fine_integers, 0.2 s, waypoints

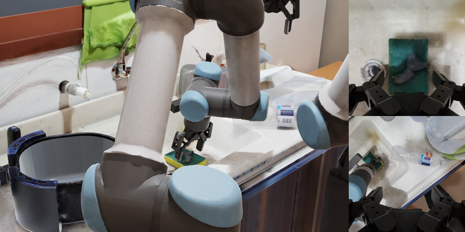R 333 -300 313, 3 0 -100, -65 -76 -2, 85. L 481 -140 -65, 24 1 -97, 1 -100 -1, 85. Camera -449 796 636, 67 -63 -40, -69 -73 0
33329,-30046,31259,-29318,10910,-381,8492,48059,-13954,-6537,-31103,-214,-3715,8494

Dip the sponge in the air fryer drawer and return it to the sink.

33320,-30042,31244,-29318,10910,-375,8492,48949,-13927,-7986,-31124,-219,-3715,8494
